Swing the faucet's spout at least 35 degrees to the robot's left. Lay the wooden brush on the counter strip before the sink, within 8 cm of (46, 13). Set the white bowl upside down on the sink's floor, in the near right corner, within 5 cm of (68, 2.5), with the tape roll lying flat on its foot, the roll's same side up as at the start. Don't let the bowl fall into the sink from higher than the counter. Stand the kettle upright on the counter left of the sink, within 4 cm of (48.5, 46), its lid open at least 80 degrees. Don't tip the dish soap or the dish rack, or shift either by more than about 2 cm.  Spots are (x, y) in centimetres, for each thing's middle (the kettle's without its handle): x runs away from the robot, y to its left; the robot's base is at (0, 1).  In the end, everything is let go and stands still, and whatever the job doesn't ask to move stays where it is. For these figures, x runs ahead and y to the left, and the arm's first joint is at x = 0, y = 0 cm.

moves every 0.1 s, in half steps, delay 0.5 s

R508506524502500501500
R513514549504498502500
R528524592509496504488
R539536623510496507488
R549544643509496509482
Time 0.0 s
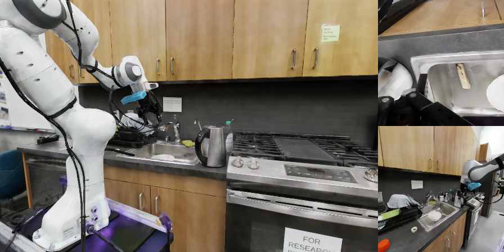C508 R454531492530595511415521548089e393443376

R554550655509496509493
R558550661509496509486
R560550662509496509493
R560548662511496510490
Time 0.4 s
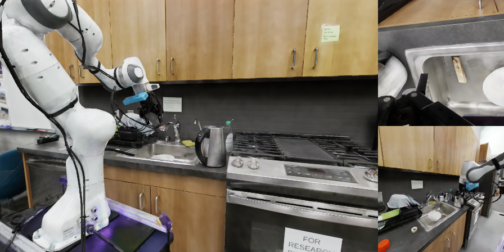C508 R455532499529594515414519547082e396441381

R560548662512494508494
R558548661512494508500
R558548661510492507500
R549544652510492507500
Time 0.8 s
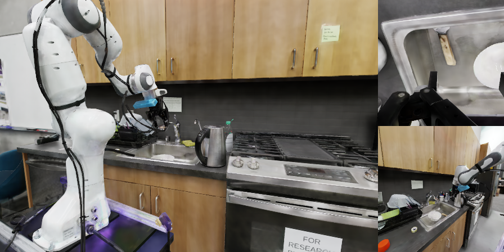C508 R461538520525594522412512546068e407437400

R540540643511494505500
R509532612509498504500
R477522585507502504500
R442512558504506502500
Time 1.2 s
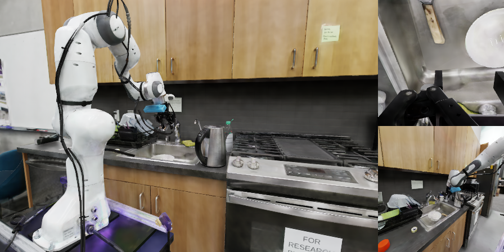C508 R468544542520594528411505546059e419439420

R420502538502510501500
R413498530500514500500
R410496527500514500500
R411498529498516499500
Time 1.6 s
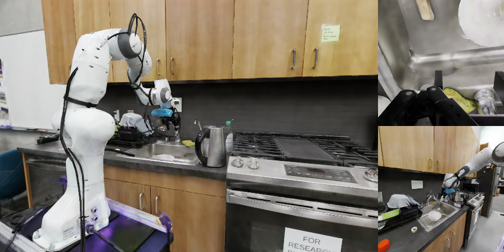C508 R472550561517593533410501544059e428446435

R415498531498516499500
R417500536498516499500
R420502543498516499500
R424502549498516499500
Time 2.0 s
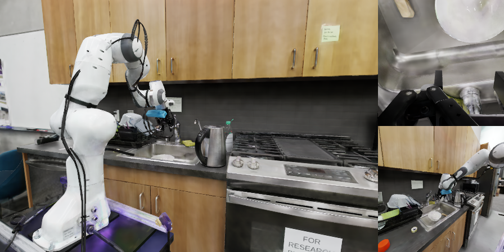C508 R461551567517593534412499548059e427448439

R428504553496516498500
R432506560497516496500
R435506566499516497500
R447508561499514497500
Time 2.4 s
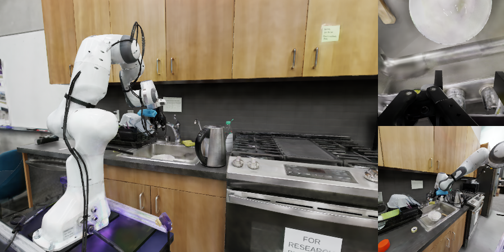C508 R448550572519593533415498553059e423448441

R460508554499512497500
R479508537499510497500
R493508523497506496500
R501508512497504496500
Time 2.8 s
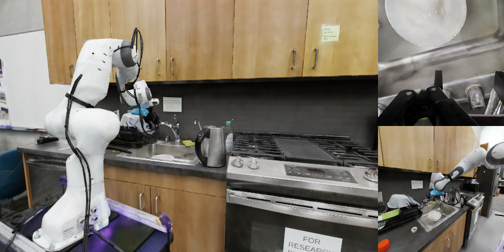C508 R436550579521593531419499559059e420451446

R506506505
R505506503
R506506501
R504504500
